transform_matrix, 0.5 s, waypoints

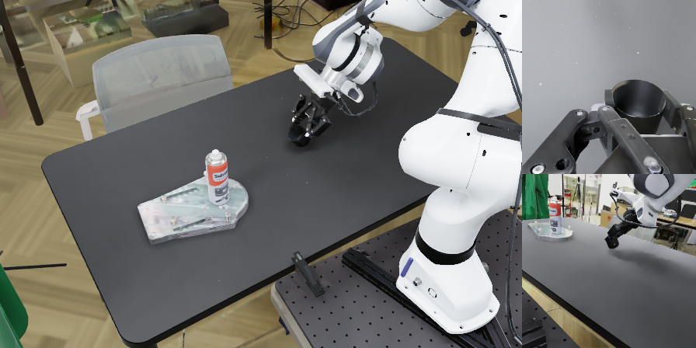R 533 37 66, -1 61 -79, 100 2 0, 51. Camera -455 654 1063, 63 -32 -70, -46 -89 0
matrix: -0.012 1.000 -0.012 0.533 0.793 0.017 0.609 0.037 0.609 -0.002 -0.793 0.066; gripper: 0.051

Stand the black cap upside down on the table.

matrix: -0.011 1.000 0.004 0.549 0.420 0.001 0.908 0.040 0.908 0.012 -0.420 0.061; gripper: 0.011
